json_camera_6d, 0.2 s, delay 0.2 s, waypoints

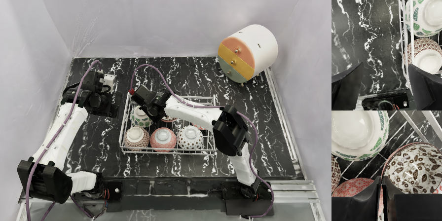R -35 23 983, -12 3 99, 73 -68 11, 4. L -232 7 902, 11 3 99, 98 15 -11, 71. Camera 960, -2 -52 -85
{"right": {"position": [-0.035, 0.023, 0.983], "rotation": [-0.673, -0.737, -0.060, 0.730, -0.675, 0.108], "gripper": 0.004}, "left": {"position": [-0.232, 0.007, 0.902], "rotation": [0.152, -0.988, 0.008, 0.982, 0.150, -0.114], "gripper": 0.071}}

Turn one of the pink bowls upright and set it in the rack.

{"right": {"position": [-0.032, 0.027, 0.981], "rotation": [-0.660, -0.748, -0.067, 0.738, -0.662, 0.132], "gripper": 0.000}, "left": {"position": [-0.232, 0.007, 0.902], "rotation": [0.149, -0.989, 0.006, 0.983, 0.147, -0.106], "gripper": 0.071}}
